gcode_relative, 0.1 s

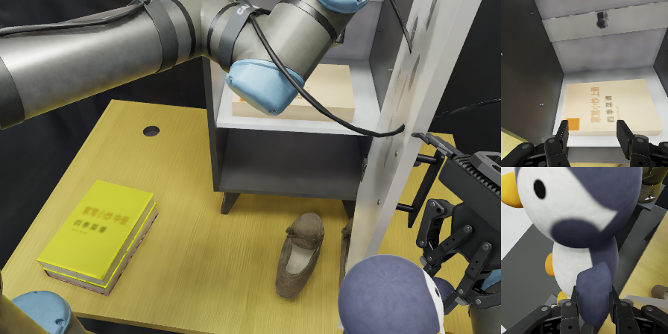R 60 -172 480, -31 35 -89, 83 55 -7, 34. L 467 32 557, 74 17 -65, 10 -98 -14, 59. Camera -198 7 926, 69 9 -72, 14 -99 1

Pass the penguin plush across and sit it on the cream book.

T1 G91 G1 X-3.0 Y11.7 Z0.5 A-1.1 B-0.1 C-3.5 S0.0
T2 G91 G1 X-31.3 Y8.4 Z12.8 A-0.4 B1.0 C-1.1 S60.0
